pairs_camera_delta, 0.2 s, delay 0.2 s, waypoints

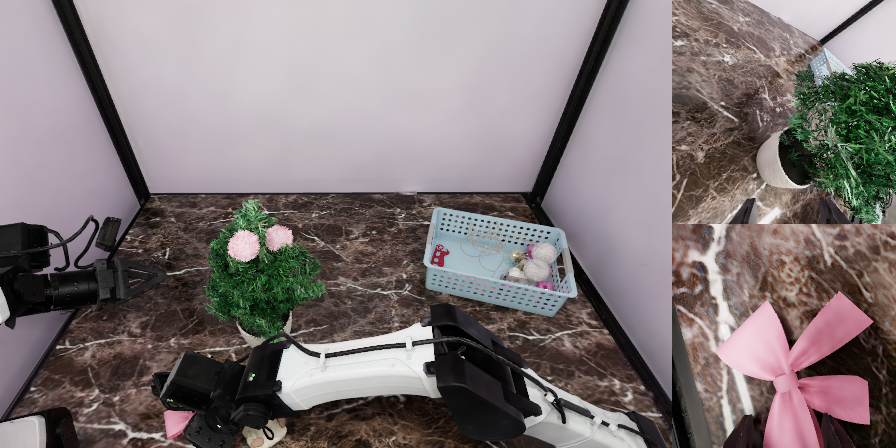R -211 325 628, -51 52 69, 33 -62 71, 43. L -311 94 656, 77 -5 63, 59 -32 -74, 35. Camera 668, -1 -76 -65

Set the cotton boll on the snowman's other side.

R: position x=+64 y=-54 z=-55 rotation rx=+0.1 ry=-0.7 rz=+1.1 grip=+1 | L: position x=+0 y=+0 z=+0 rotation rx=+0.2 ry=+0.1 rz=+0.0 grip=+1
